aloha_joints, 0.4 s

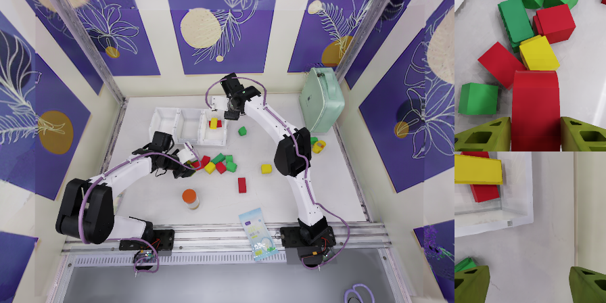R joints 32 133 130 -51 10 -58, 522 -26 159, 58 15 -80, 82 -11 57, 54. L joints -15 81 44 -26 31 45, 275 142 77, 22 -59 -78, -92 -39 3, 31. Camera -112 -8 853, 51 0 -86, -2 -100 -1
[-0.261, 1.421, 0.760, -0.457, 0.544, 0.786, 0.34, 0.550, 2.327, 2.274, -0.890, 0.173, -1.014, 0.58]

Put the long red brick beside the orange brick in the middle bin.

[-0.246, 1.475, 1.065, -0.698, 0.459, 0.917, 0.22, 0.467, 2.201, 2.152, -1.070, 0.212, -1.116, 0.48]
